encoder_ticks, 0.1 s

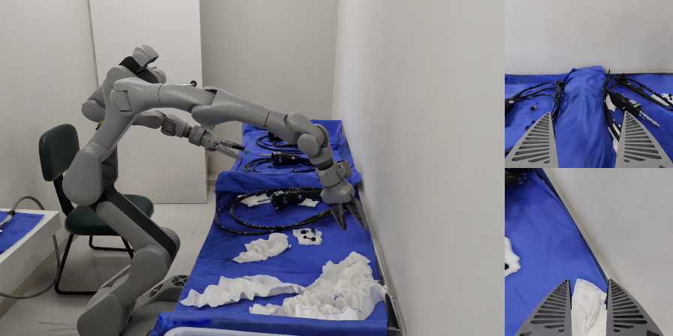R joints 48 -22 -142 -34 73 -17 44, 780 -319 137, 43 11 -89, 79 -51 32, 64. L joints 127 -3 -9 -163 -6 17 -6, 342 260 182, 93 -1 -36, -1 -100 0, 119. Camera 577 -1711 835, -9 94 -34, 100 9 0
2599,1795,430,1666,2876,1850,2551,64,3495,2011,1942,194,1984,2243,1978,119

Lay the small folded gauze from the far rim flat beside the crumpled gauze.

2547,1573,689,1411,2650,1801,2400,66,3495,2011,1942,194,1984,2243,1978,119
